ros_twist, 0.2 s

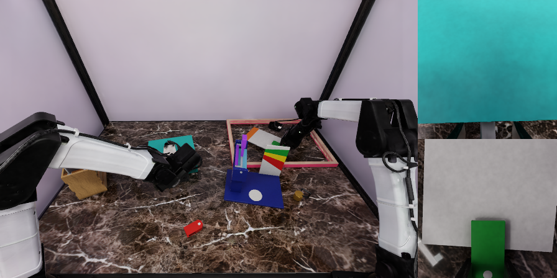R 513 -328 24, 22 31 -92, 81 -59 0, 27. L 347 137 51, 69 15 -71, 20 -98 -1, 44. Camera -89 1 581, 76 1 -65, 0 -100 -1

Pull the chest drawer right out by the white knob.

right_twist: {linear: {x: -0.001, y: -0.004, z: -0.001}, angular: {x: 0.00, y: 0.01, z: 0.00}}
right_gripper: {position: 0.000}
left_twist: {linear: {x: -0.002, y: 0.001, z: -0.003}, angular: {x: 0.01, y: 0.01, z: -0.01}}
left_gripper: {position: 0.045}
